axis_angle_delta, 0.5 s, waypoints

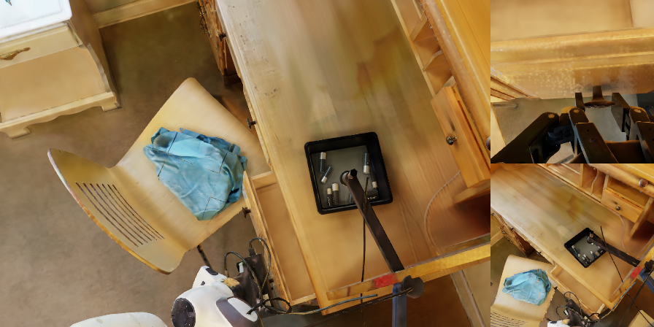R 329 -118 -113, 8 -54 -84, -100 -1 -8, 33. Camera 290 -54 1265, 24 -7 -97, -28 -96 0

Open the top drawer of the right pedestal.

position: 0.0 7.3 0.1; rotation: 0.73 -0.66 0.18 6.5; gripper: 0.0
